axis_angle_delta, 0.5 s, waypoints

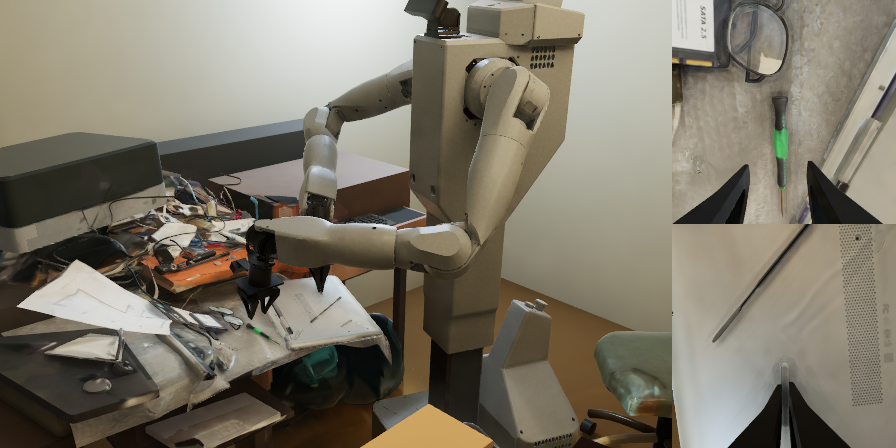R 420 -37 35, 7 37 -93, 99 -11 3, 5. L 635 112 68, 6 -16 -99, -94 -35 0, 40. Camera 993 1710 896, -31 -89 -34, -94 33 0

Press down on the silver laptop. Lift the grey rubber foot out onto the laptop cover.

right position: -0.2 0.1 -0.3; rotation: 0.17 0.84 -0.51 0.2; gripper: 1.8
left position: -0.1 0.1 -0.9; rotation: -0.90 -0.36 0.24 0.5; gripper: 4.0
